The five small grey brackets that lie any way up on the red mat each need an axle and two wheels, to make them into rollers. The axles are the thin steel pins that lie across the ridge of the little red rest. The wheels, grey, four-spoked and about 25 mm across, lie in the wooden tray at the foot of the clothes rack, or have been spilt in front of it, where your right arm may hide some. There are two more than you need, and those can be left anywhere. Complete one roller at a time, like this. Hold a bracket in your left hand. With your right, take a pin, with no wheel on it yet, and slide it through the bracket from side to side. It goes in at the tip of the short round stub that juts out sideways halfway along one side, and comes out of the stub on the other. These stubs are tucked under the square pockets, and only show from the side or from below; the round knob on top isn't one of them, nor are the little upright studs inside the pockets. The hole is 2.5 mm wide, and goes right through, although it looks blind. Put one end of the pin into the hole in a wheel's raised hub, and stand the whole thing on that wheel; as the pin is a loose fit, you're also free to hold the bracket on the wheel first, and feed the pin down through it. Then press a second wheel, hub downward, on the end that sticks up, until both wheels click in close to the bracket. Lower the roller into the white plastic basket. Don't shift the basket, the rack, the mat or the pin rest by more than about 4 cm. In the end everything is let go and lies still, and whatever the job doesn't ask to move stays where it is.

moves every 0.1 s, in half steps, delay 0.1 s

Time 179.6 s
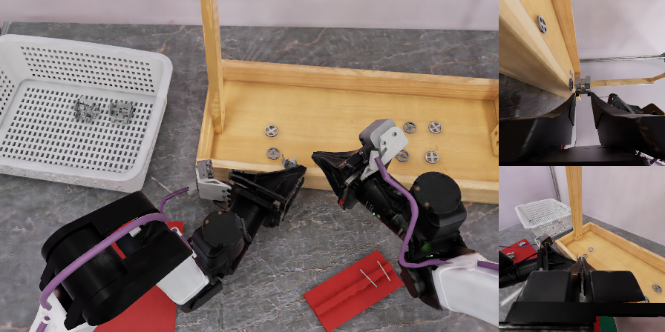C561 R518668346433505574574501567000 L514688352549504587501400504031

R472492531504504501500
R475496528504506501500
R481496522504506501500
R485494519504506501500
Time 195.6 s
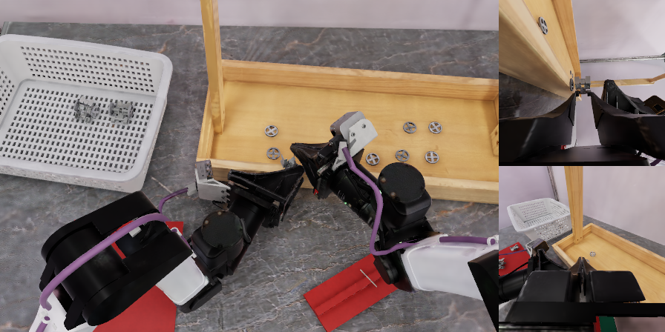C561 R511672352435505576576501565000 L513688352548504587501400504031

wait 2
R500494500500500500500
R500484500502500501500
R501484502
R501484502
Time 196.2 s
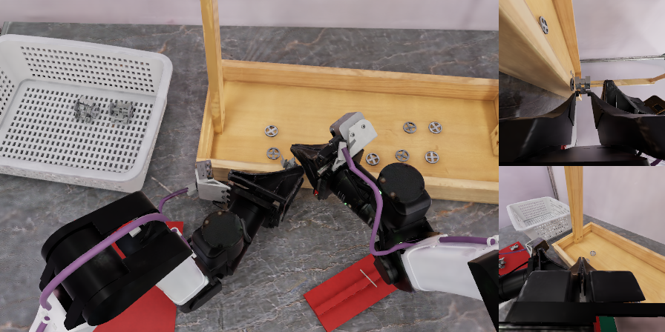C561 R511672352435505576576501565000 L513688352548505587501400505031

R499482502
R501482502
R500486500
R500490500
R500490500
R500490500
R500490500
R500490500
R500490500
R500490500
R500490500
R500490500
R500490500
R500492500
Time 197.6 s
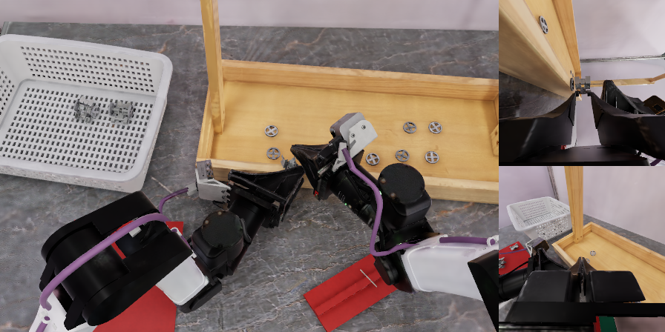C561 R511672352435505576576501565000 L514688352549504587501400505031

R501492502
R501492502
R500494500
R500494500
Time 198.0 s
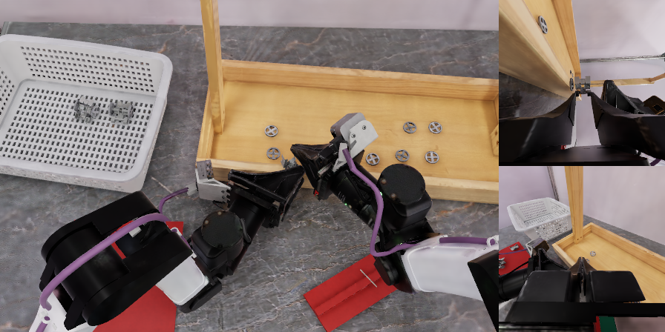C561 R511672352435505576576501565000 L514688352549504587501400504031

R500496500
hold
hold
hold
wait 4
